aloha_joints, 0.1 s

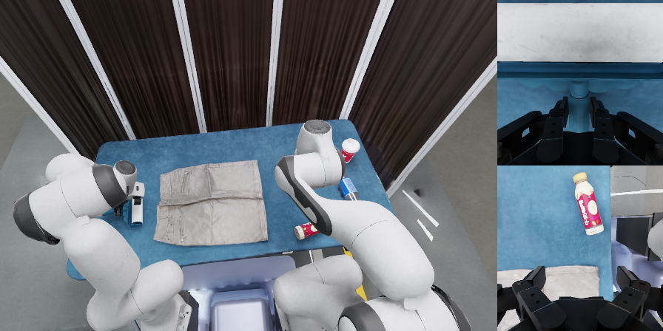R joints 15 -42 -15 -154 -10 111 54, 318 -256 290, -5 0 -100, -100 1 5, 85. L joints 25 16 2 -142 61 154 7, 409 496 41, -5 42 -90, -99 -15 -2, 26. Camera -164 -46 1181, 56 -3 -83, -6 -100 0
[0.443, 0.274, 0.030, -2.473, 1.073, 2.683, 0.115, 0.30, 0.268, -0.732, -0.257, -2.694, -0.179, 1.929, 0.944, 1.00]

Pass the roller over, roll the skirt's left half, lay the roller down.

[0.431, 0.314, 0.043, -2.453, 1.100, 2.707, 0.117, 0.00, 0.268, -0.732, -0.257, -2.694, -0.179, 1.929, 0.944, 1.00]
